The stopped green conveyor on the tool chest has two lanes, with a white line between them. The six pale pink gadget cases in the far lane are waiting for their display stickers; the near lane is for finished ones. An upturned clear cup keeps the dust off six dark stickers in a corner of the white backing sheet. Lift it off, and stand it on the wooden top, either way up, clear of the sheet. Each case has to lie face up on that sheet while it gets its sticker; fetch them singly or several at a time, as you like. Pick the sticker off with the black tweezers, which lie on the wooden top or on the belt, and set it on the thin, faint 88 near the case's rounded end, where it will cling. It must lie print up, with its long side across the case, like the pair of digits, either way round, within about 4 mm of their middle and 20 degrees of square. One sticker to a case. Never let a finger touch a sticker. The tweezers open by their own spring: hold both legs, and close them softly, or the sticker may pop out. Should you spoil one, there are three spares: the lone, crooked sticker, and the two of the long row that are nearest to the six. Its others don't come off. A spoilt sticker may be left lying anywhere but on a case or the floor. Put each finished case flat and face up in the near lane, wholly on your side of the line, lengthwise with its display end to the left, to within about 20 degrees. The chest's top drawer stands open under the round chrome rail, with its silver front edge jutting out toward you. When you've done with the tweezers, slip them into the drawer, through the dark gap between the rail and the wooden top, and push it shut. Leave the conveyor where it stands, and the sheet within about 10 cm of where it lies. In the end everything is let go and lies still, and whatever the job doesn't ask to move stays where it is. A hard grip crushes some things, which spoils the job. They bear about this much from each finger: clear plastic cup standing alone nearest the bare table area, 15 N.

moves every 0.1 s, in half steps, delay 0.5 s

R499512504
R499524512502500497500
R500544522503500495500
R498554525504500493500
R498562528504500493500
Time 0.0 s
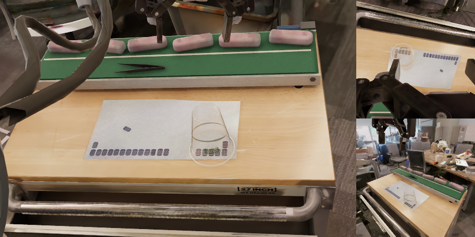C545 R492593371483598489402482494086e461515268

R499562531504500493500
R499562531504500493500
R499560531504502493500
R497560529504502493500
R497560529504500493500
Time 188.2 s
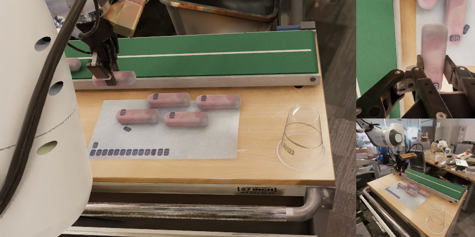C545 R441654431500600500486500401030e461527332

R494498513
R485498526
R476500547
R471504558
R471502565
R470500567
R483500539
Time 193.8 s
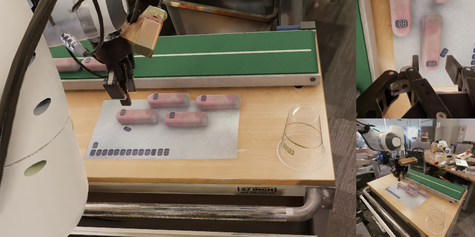C545 R450658419500600499486499401041e462523326

R503502499
hold
hold
R501512498
R502520497
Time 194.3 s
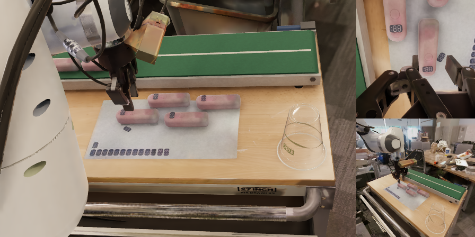C545 R450661418499600499486499401041e462523326

R503532499
R504538501
R502538501
R499534502
R499520502
R499512502
R501504503501500498460
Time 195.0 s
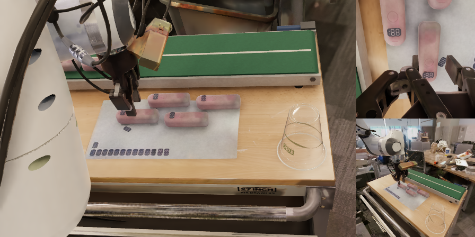C545 R451666417499600499486499401041e463525329

R499502502501500498460
R500500500501500498462
R500500500500500500470
R501500498500500500470
R501500498500500500470
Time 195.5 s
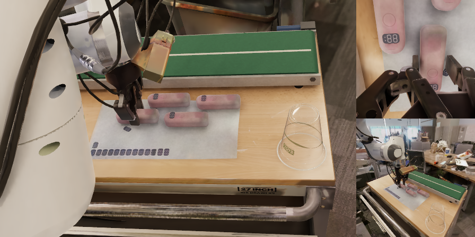C545 R451672417500600500486500401038e464527332

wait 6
R500488500
R500476500
R499454502
R497442501
R497440498
R498442499
R498456499
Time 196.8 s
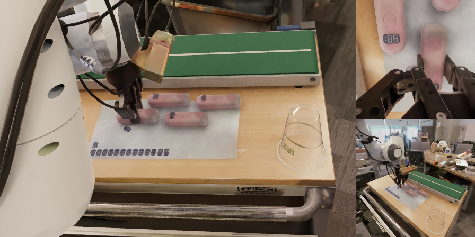C545 R451670417500600500486500401030e463526330

R499464502
R499484502
R499494502
hold
hold
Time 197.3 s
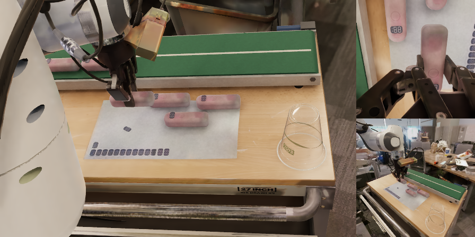C545 R451655417500600500486500401030e461522323

hold
hold
hold
hold
hold
hold
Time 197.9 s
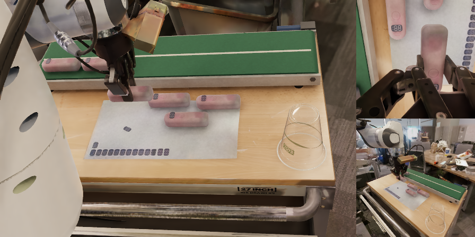C545 R451654417500600500486500401030e461521321

R500500514
R503500528
R506500549
R509500562
R509500569
R507500569
R507498569
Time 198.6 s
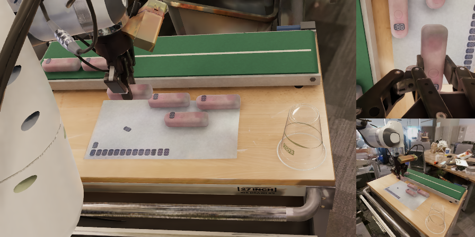C545 R451654421500600500486500401030e462523324

R508498570
R507500540
R506504535
R504504537
R505504539
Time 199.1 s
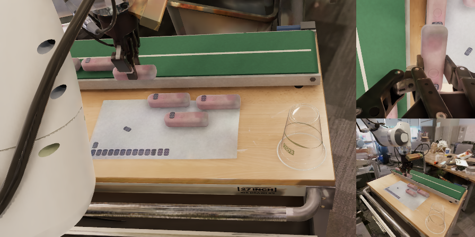C545 R453653439499600500486500401030e464529334

R504516527
R502518516
R503520514
R503516514
R502512508
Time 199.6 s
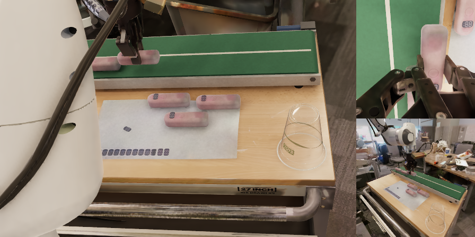C545 R454654448499600500486500401030e465535341

R499512504
R502514501
R503516502
R502512501
R502506501501502498514
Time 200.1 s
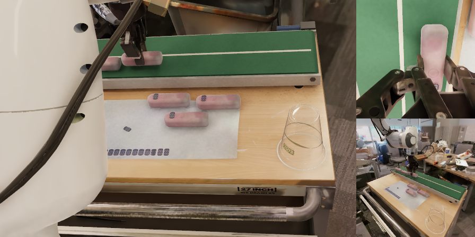C545 R454659451499600499486499401030e466539346

R502502501501502498511
R502500501501500498511
R500500500501500498506
hold
hold
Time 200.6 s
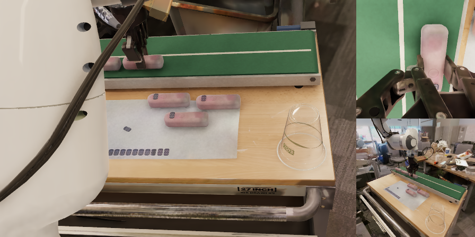C545 R454661451499600499486499401030e466540347

hold
hold
hold
hold
R500488500
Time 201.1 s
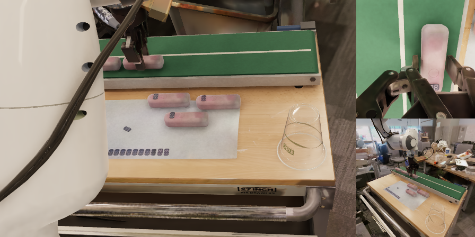C545 R455661451500600500485500401041e465540346

R500474500
R505464489
R510464478
R518478462
R524488453
R526498447
R527500446
R527504446
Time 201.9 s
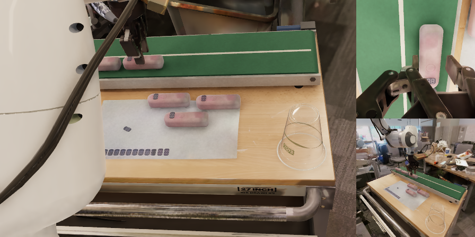C545 R456655450501600500485500401041e465536343

R523508455
R512508472
R508512481
R507514483
R509516482
